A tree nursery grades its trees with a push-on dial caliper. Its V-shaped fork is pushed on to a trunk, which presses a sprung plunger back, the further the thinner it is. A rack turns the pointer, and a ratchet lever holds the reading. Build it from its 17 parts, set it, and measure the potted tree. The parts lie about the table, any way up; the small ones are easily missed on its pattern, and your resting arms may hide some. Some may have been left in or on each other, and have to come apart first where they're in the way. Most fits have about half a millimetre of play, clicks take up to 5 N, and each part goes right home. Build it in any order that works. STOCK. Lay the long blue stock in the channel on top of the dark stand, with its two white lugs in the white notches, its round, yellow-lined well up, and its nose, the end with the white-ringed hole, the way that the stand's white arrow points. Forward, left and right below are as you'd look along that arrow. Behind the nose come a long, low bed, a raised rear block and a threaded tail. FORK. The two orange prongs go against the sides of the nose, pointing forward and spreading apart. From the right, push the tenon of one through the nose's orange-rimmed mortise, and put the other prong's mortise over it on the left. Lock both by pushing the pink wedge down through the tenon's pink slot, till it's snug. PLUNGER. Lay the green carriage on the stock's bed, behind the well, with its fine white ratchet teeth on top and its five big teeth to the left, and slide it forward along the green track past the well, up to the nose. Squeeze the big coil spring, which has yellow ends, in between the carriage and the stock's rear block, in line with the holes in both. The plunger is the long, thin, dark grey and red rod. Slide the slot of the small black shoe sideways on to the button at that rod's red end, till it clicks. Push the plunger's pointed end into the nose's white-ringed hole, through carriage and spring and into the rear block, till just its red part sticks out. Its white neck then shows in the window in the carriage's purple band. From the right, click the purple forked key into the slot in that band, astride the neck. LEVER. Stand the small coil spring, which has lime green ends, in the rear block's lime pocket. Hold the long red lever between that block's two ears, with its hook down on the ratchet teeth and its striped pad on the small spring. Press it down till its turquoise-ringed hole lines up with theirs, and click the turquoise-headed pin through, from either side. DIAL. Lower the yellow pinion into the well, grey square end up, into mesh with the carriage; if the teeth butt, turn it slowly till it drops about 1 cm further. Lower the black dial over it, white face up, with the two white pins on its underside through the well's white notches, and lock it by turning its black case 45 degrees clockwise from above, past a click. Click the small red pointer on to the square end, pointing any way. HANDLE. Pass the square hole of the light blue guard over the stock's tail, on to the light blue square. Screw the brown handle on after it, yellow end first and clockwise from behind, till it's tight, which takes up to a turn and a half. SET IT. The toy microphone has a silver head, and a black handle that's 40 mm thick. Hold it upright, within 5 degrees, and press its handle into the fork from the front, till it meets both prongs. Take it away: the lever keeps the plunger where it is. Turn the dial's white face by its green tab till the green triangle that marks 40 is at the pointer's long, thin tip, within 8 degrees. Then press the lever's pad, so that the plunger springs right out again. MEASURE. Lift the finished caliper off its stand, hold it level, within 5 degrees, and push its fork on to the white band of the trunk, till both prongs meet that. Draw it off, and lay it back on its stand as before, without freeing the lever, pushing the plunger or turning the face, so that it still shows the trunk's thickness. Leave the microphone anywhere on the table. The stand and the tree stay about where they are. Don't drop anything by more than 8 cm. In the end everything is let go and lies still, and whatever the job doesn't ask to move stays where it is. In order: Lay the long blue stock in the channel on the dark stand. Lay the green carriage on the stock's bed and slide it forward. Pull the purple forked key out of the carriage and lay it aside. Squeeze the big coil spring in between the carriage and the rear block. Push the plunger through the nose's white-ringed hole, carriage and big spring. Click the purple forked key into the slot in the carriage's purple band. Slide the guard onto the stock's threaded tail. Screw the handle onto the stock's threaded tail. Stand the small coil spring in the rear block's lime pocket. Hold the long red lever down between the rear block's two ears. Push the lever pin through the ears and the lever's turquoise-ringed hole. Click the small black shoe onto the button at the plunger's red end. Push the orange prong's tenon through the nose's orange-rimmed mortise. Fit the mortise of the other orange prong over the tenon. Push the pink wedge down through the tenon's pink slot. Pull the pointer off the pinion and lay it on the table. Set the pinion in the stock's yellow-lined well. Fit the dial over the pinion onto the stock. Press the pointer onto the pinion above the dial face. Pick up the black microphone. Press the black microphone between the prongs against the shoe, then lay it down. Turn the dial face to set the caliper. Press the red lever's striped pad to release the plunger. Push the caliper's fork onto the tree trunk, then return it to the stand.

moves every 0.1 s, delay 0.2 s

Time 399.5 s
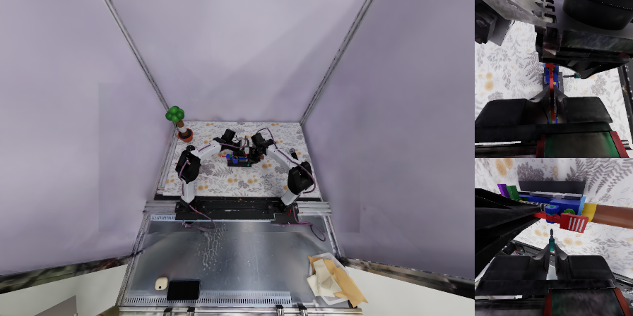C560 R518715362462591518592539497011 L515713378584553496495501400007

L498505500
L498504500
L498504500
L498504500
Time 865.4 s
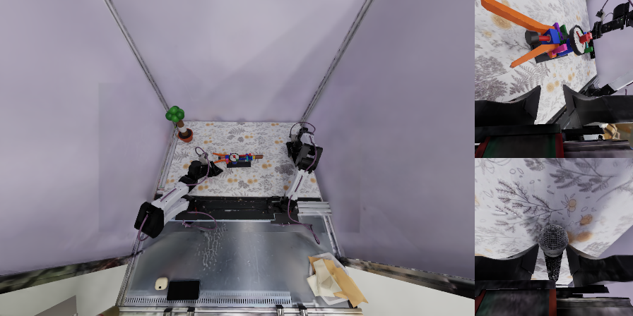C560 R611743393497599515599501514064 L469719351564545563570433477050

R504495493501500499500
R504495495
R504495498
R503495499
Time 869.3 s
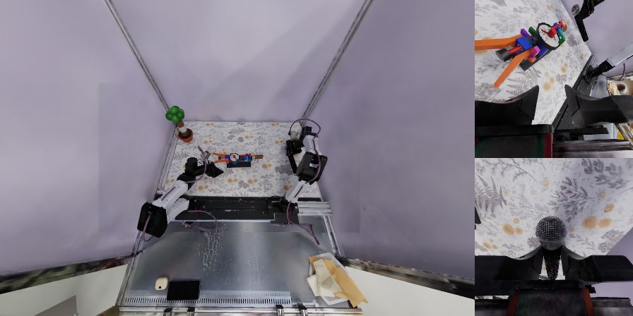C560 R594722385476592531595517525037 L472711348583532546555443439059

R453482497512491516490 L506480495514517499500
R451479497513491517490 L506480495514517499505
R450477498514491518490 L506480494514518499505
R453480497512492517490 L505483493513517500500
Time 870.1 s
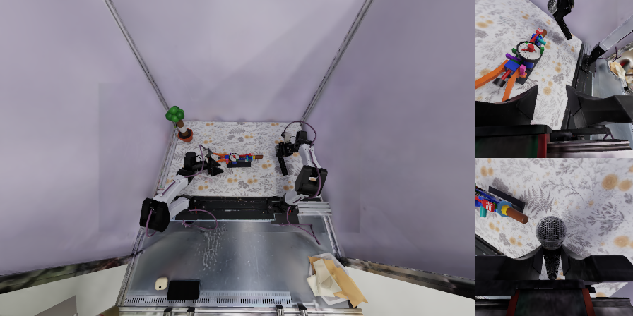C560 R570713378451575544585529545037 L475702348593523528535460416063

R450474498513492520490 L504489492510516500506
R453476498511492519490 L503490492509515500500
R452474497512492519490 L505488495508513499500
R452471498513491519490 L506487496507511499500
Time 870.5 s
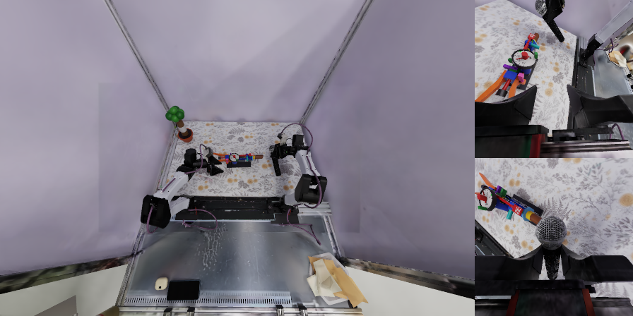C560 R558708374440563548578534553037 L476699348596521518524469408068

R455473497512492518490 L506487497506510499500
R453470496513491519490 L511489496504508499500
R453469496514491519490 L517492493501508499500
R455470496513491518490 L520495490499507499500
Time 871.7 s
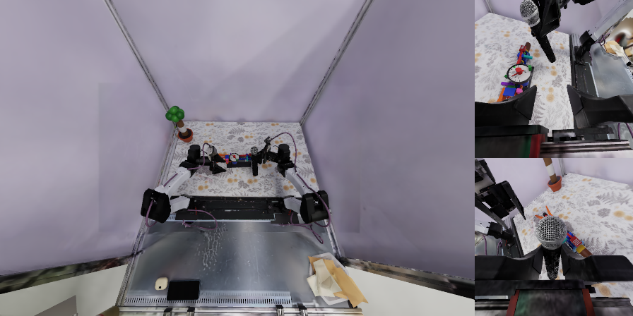C560 R522694364412518545548537579037 L482695347598519507511478403068

R462468493515494517490
R461471493514494517490
R462471493513495517490
R464472493512495517490
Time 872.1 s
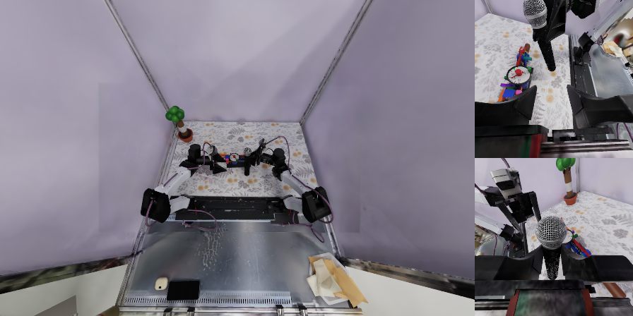C560 R510687358407501536535532588037 L482694347598518506510477403068

R468478493510496514490
R473483495507497512490
R477488496505497510490
R480491498503498508490
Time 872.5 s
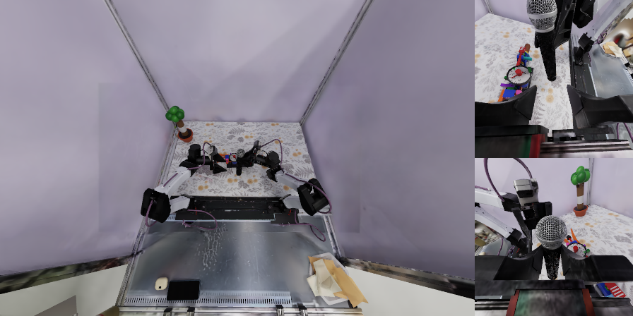C560 R499683354405488528524527593037 L482694347598518506510477403068

R483493499502498507490
R485492500502499506490
R486492501502499506490
R487492501502499506490
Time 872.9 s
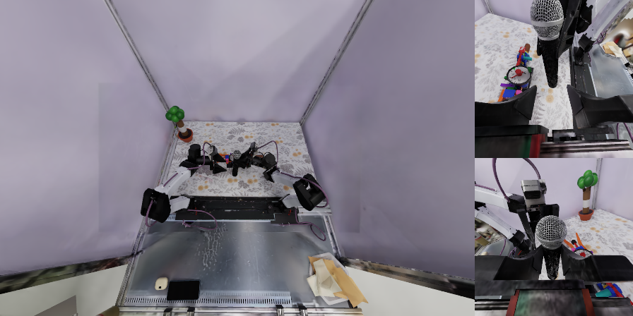C560 R494683352404484524519526595037 L482694347598518506510477403068

R487491501502499506490
R487490501502499506490
R489489502502500506490
R491489504502500506490
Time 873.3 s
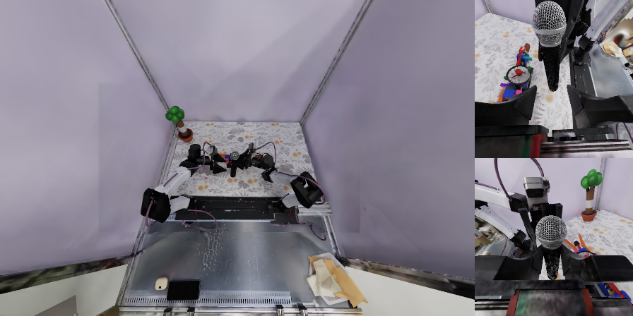C560 R491684351404483522517526595037 L482694347598518506510477403068

R493488505502501505490
R494488506501501505490
R494488505501501505490
R494488505501501505490
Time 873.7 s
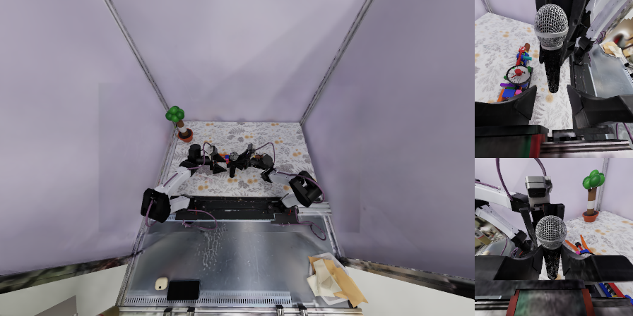C560 R490685350404482521516525595037 L482694347598518506510477403068

R495489505501501504490
R497490504502501503490
R499493502
R499498501
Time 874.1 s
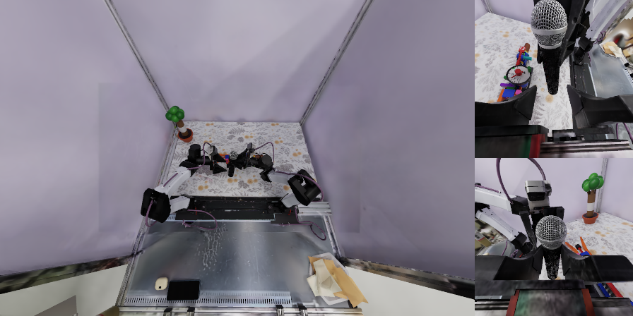C560 R489683351405479521516526595037 L482694347598518506510477403068

R499501500
R499502500
hold
hold
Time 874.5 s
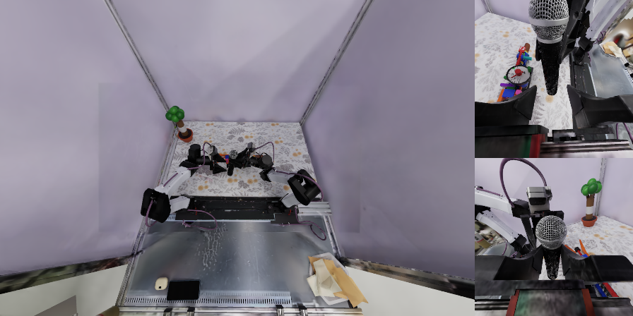C560 R489681352405477522516525596037 L482694347598518506510477403068

L505499503501499500500
L511499506502497500500
L517499506503498500500
L519498507503498500500
L513498507503498500500
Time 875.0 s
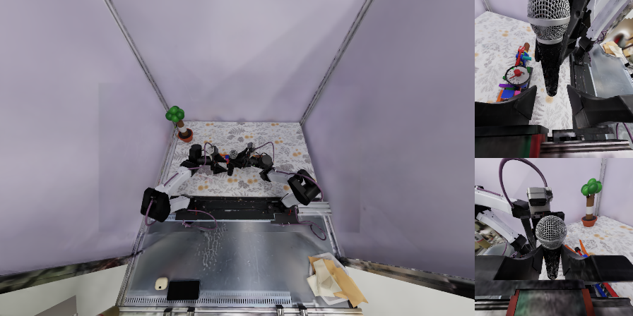C560 R489681352405477522516525596037 L484695347598519506510477403068

L512497506503498499500
L511495506503498498500
L510494505503499498500
L509495505503499498500
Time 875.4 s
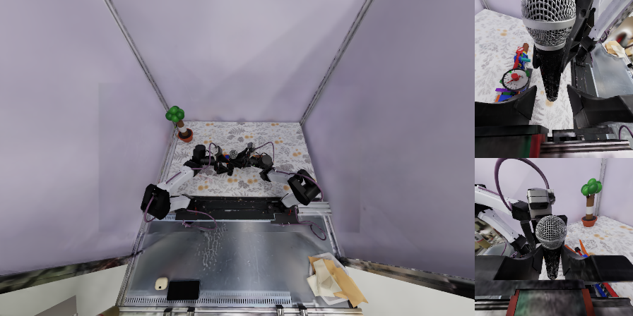C560 R489681352405477522516525596037 L489696347598521506511477403068

L508495505503499499500
L508494504503499498500
L508495503503499498494
L509496503502499498494
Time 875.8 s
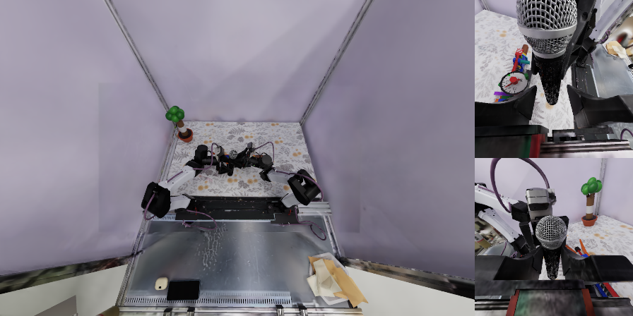C560 R489682352405478522516525595037 L491697347598521506511477403068

L509497502502500499495
L507498502
L504496503
L502494504503499498500
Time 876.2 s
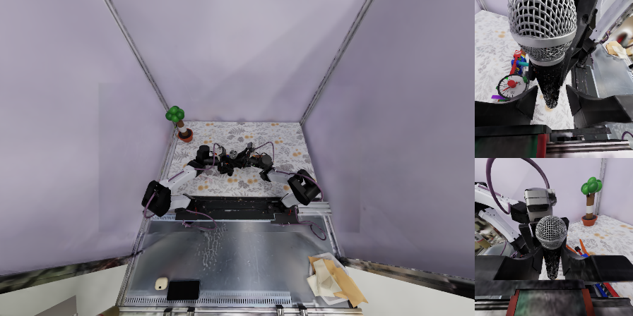C560 R489682352405478522516525595037 L494697347598521505510477403063

L501493504503499498500
L501493504503499498500
L501494503
L501495502
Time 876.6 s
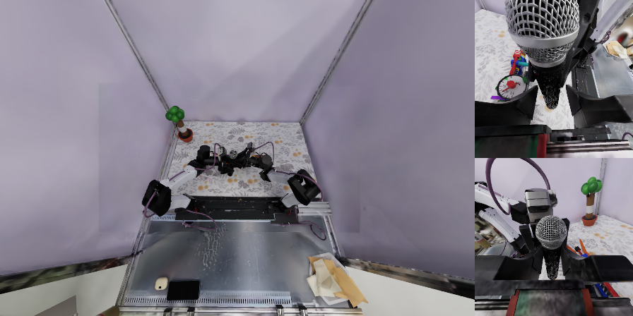C560 R489682352405478522516525595037 L494697347598521505510477403063

L501497501
hold
hold
hold
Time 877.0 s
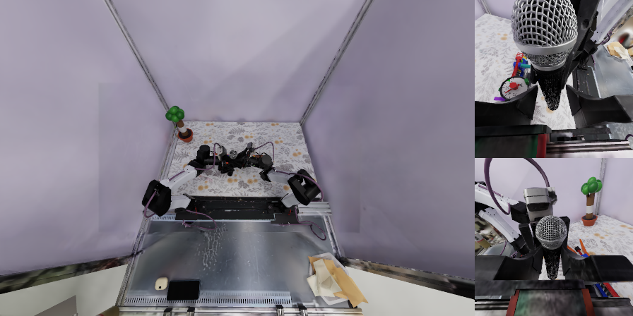C560 R489682352405478522516525595037 L494696348598520507511479403063

hold
L500500499500501500460
L499500499500501500460
L499500499500500500460
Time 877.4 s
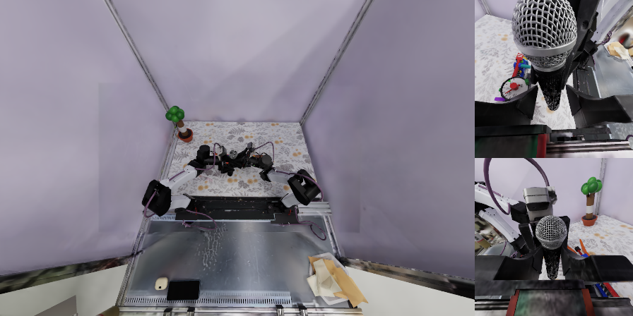C560 R489682352405478522516525595037 L494696348598520507511479403057

L499500500500500500464
L499500500500500500464
L499500499500500500464
L499500499
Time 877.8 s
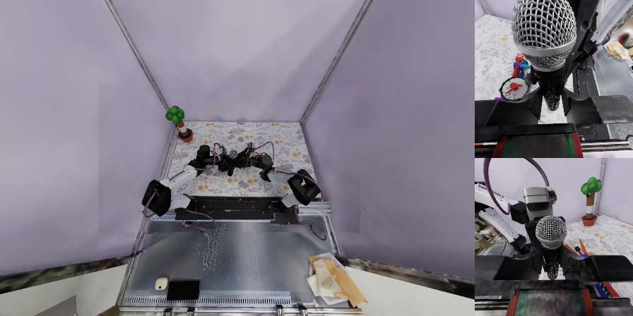C560 R489682352405478522516525595037 L494696348598520507511479403037

L499500500
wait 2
R500500499500500500526
R500500499500500500526
R500500500500500500524
R501500500
hold
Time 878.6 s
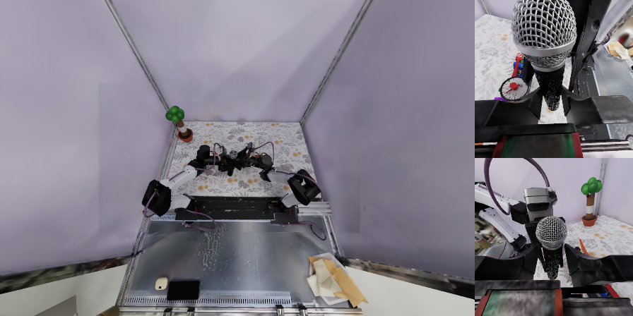C560 R488682352405478522516525595061 L494696348598520506511479403037

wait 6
R509505495499498499500 L495502498499501500490
R518510491498496498500 L490504496498502501490
R530513492494495495490 L483500496498501501490
R540516495490495492490 L479496497
R542508501488495491474 L476486504500499501490
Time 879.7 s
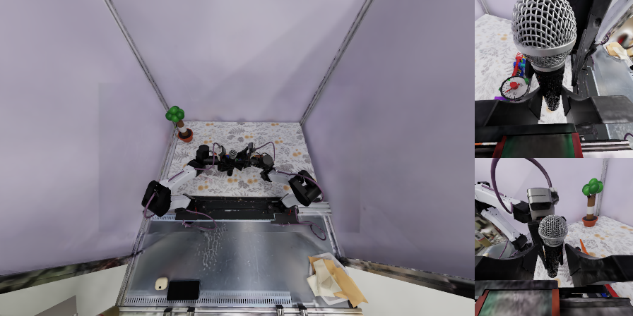C560 R491681351405478520515524596061 L493696348598520506511478403037

R541505504487494490480 L476477510503498500490
R534507504485494490486 L479472514504498499490
R532503508486494491479 L478472517508496498490
R531498510488495492480 L476477519509494497490
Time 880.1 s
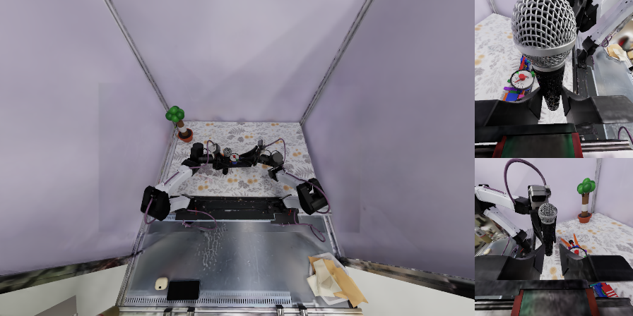C560 R505679354404483522517524595034 L485691351597520511515478404037

R533495512490496492486 L474480521510491497490
R534499513491497493486 L470483525512490497490
R535506512492497493487 L469484527514489497490
R534512513493498493493 L468487528514489497490
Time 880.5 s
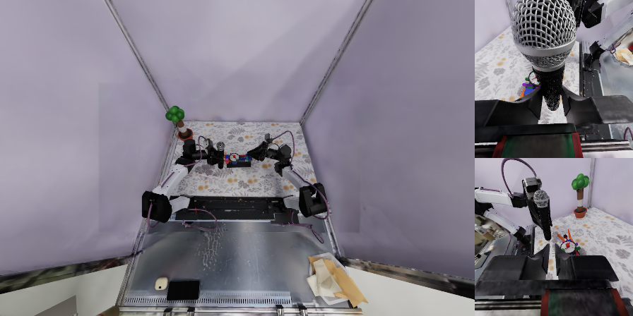C560 R515674359403489522519527594011 L477685357596516521524484404037

R532522514493498493500 L468495527514488497490
R530531516493498493500 L469503524513488498490
R529539517492498494500 L470508522512488498490
R527546514491498495500 L473514520510491498490
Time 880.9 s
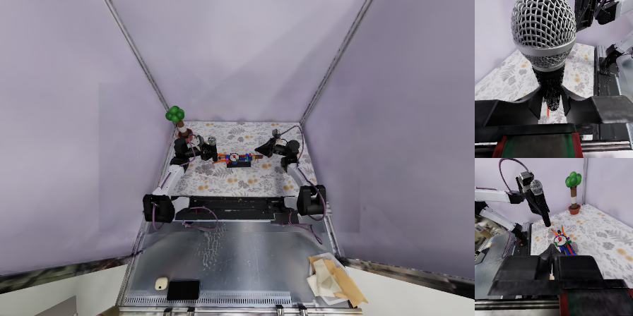C560 R527674364403495524522526594000 L466681366593509536537496407037

R525548511492498496500 L476520518508493499490
R523549508492498496500 L478528518506495499490
R517540504493498497500 L485525514503497499490
R516541502493498498500 L488527511503497499490
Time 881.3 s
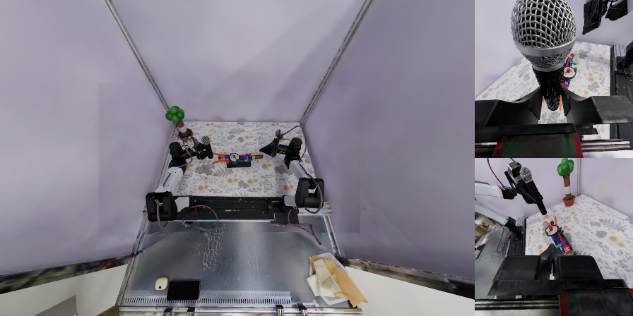C560 R535685370404501527526529592000 L457684372588504547547504412037

R516543500493498498500 L490528509503497499490
R519549501492498498500 L489535509502496499490
R522551502491498498500 L489541509499496499490
R523550501491498499500 L491541507499496499490
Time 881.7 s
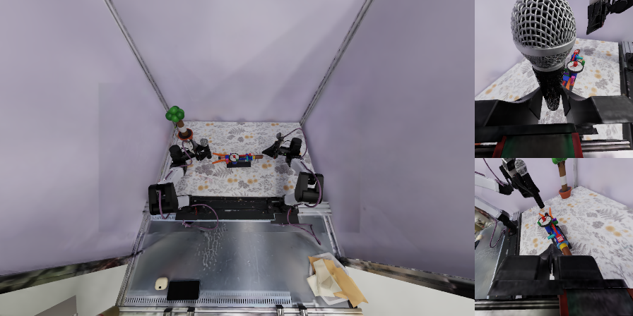C560 R541695373404506528528530591000 L453692375587503549549506413037

R517539495492498500500 L494530505500497499490
R514535494492498502500 L497526503499497499490
R513531496493498502500 L500524503499496499490
R510522500494498503500 L500520503499496499490
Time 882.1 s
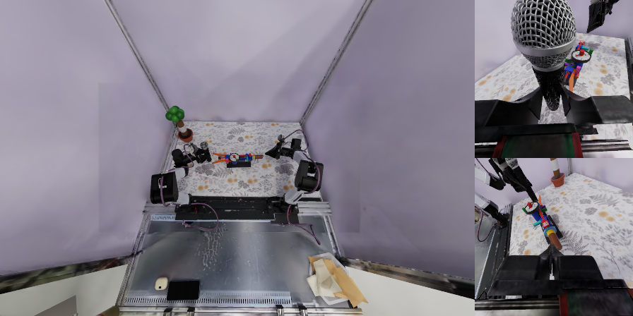C560 R548708378405513529532531589000 L451704376586503551551503414037

R510521501493500503500 L503521503497496499490
R507519499493500503500 L506517504497496499490
R505514500494501503500 L507513503497496499490
R503513503494501503500 L511513500496498499490
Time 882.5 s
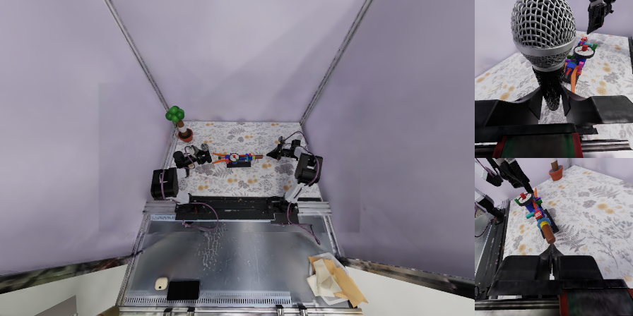C560 R552715380405515528531532590000 L451708377585503553553503415037

R500512501494501503500 L513512499496498499490
R498512502494501504500 L514512499496499499490
R497512499492501504500 L510512499496498499490
R495513494490500505500 L505511500496498499490
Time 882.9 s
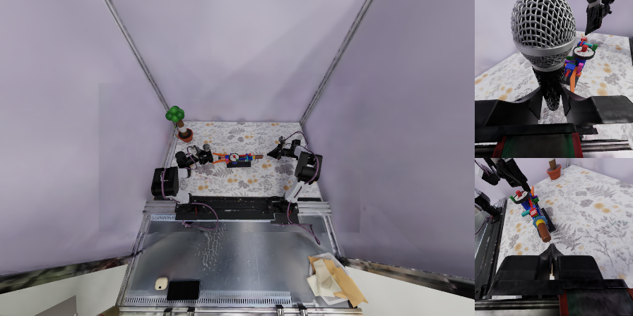C560 R553717383405515529532529590000 L454709377585503552552503415037

R492513489489500505500 L501510501496497499490
R490513486489499505500 L501510500496497499490
R487513484489499505500 L501510500496497499490
R486509485490498504500 L501510500496498500490
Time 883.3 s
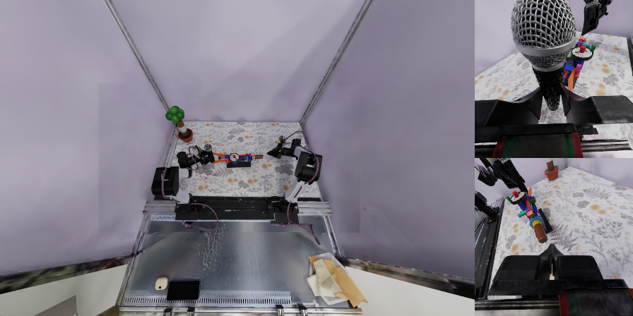C560 R554718384406515530533529590000 L456710377586503551551503414037

R489507487491499504500 L501509500497498500490
R492502489493499504500 L500505500
R495501490494499504500 L500504500
R495500490494499503500
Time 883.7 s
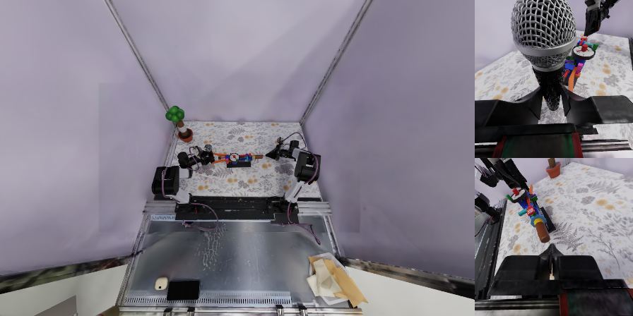C560 R551721382405515529532533589000 L456712377585504553553501415037

R495500490494499503500
R495500490494499504500
R495500490494499503500
R496500491495499503500
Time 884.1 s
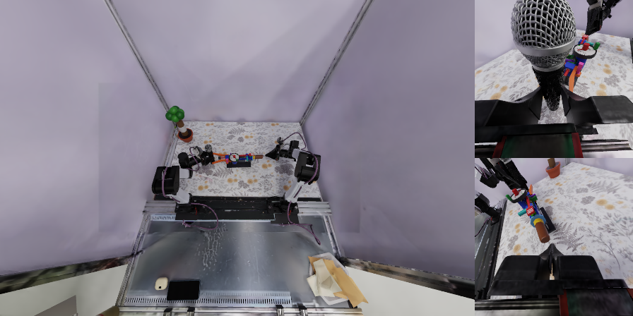C560 R551721382405515529532533589000 L456712377584504554554500416037

R497499493496499503500
R498499496498500502500
R498499497
R499498499
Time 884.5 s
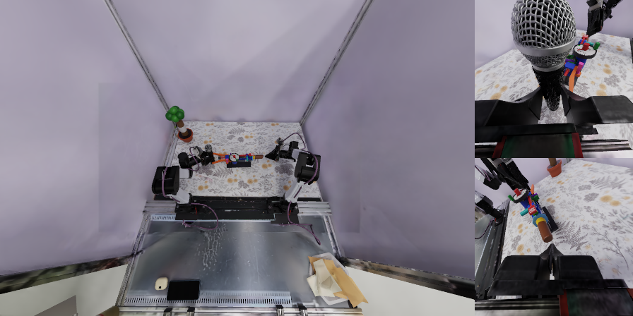C560 R550721380405515528532538587000 L456712377584504554554500416037

R500496503
R500497504503499501500
R500498504
R501498503
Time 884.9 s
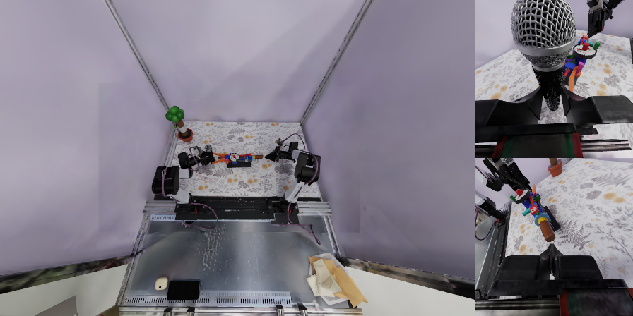C560 R550721379405515528531540586000 L456712377584504554554500416037

R501499503
R501500503
R501501502
R501502501
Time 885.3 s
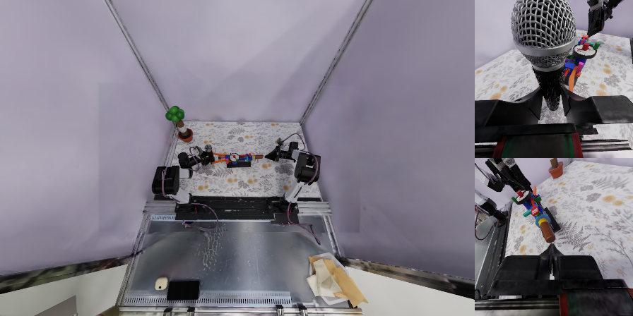C560 R550720380405513527531539587000 L456712377584504554554500416037

R500503500
R500504499
R500504499
R500504499
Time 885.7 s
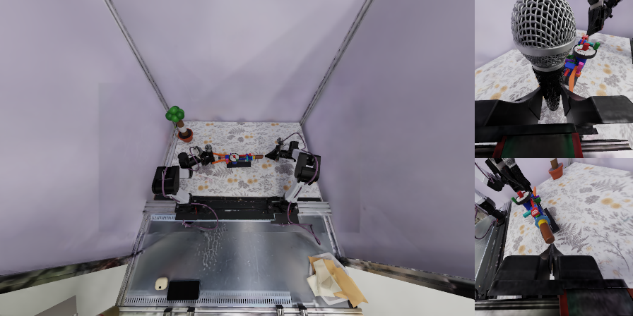C560 R550720380405513527530537588000 L456712377584504554554500416037

R500502499
hold
hold
hold
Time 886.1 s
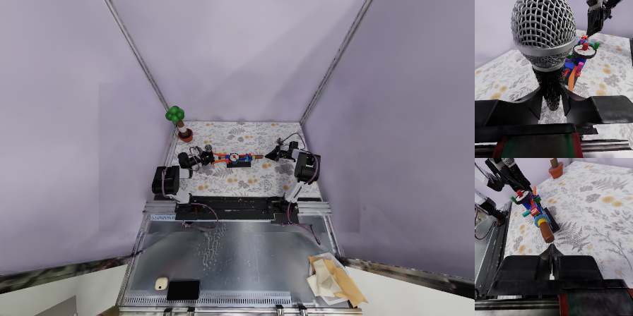C560 R550721380405513527530538587000 L456712377584504554554500416037

R499500501
R498499502
R496499502
R495499502 L499499501
R494500500 L502499502
R494500499 L505499503501499500490
R493500497 L508499503
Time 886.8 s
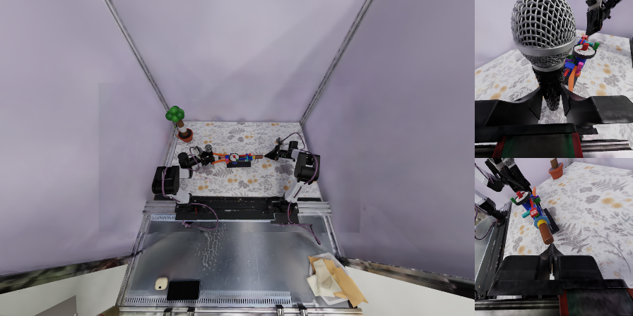C560 R549720381405513527530538587000 L456712377584504554554500416037

R493498497 L509499504
R495497498 L508499505502497500490
R497494500503501498500 L508499506502496500490
R500493502503501498500 L508499506502496500490
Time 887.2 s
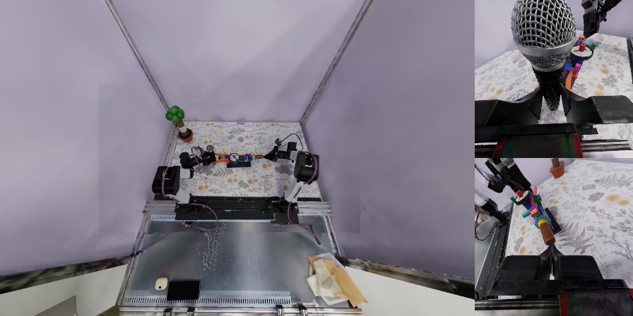C560 R547722380404513526529541587000 L459713376585504552552500414037

R500494501503501498500 L508499505501496500490
R500495500502501498500 L509499505501496500490
R500495500502501498500 L510499504501497500490
R500496500 L511498504
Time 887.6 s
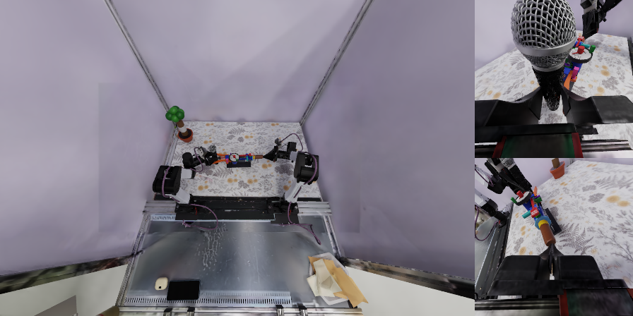C560 R547722380404512526529540587000 L463713376586504552552501414037

L514498502501499499490
R500502500 L518497500
R500504500 L521497498
R500503500 L521497496500504498490
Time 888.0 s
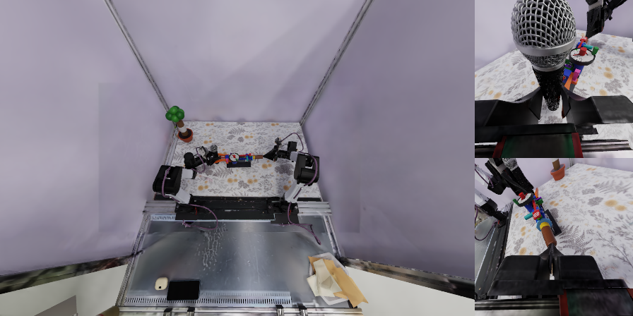C560 R547719380404512527529538588000 L464713378583505555555502416037

L521497495500505498490
L521497494500506498490
L522497493499507498490
L522497492499507498490
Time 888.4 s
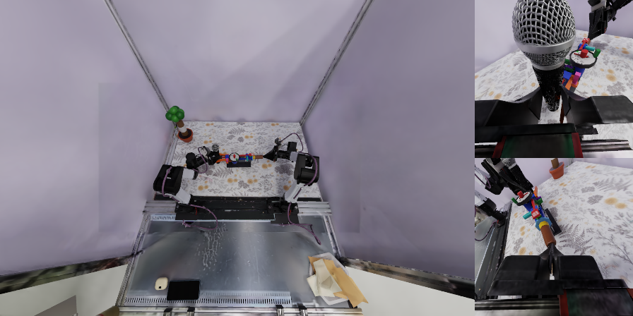C560 R547720380405513527530538587000 L467713378582504557557503418037

L521498491499507498490
L519499490498508498490
L517500489498508498490
L517500489498509498490
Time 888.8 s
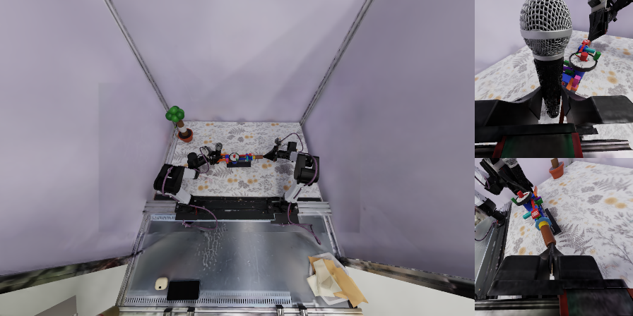C560 R547720380405514527530538587000 L469712379582504557557504418037

L516500488498508498490
L516500488497508498490
L515500488497508498490
L514500488497508499490
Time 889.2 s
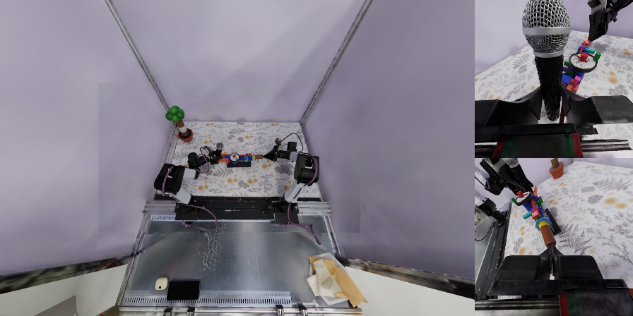C560 R547720380405514527530538587000 L469712379582503557557504418037

L512501489497508499490
L510502490497507499490
L509502490497506499490
L509502490497506499490
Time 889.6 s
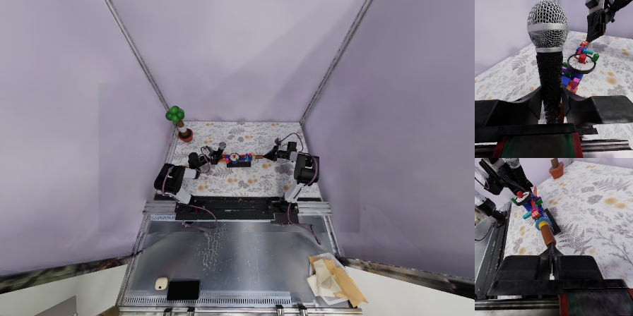C560 R547720380405514527530538587000 L471712379583503556556504417037

L509502490497506499490
L509502490497506499490
L509502490497506499490
L509502490497506499490
L508502490497506499490
L508502490497506499490
L508502490497506499490
L509502490497506499490
L504501491497506499490
L500501493498505499490
L496501494499504500490
L491501495499503500490
L488501495
L484501497
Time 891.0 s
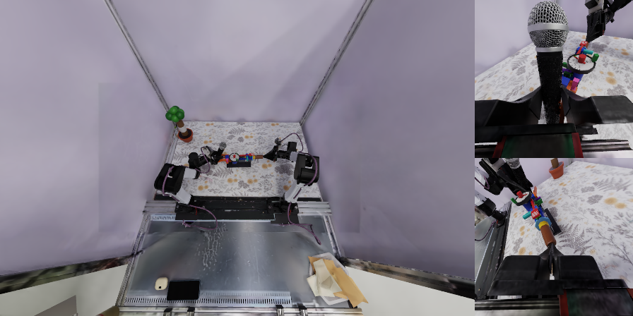C560 R547720380405514527530538587000 L471712379583503555555504417037

L478501497500501501490
L470502497500500501490
L464502498
L459502499
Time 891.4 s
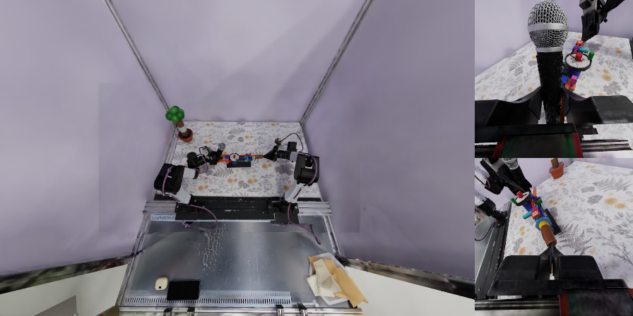C560 R547720380405514527530538587000 L469711377586503551551504414037

L456501501501495501490
L456500502502494501490
L457501504502494502490
L458501506502494502490
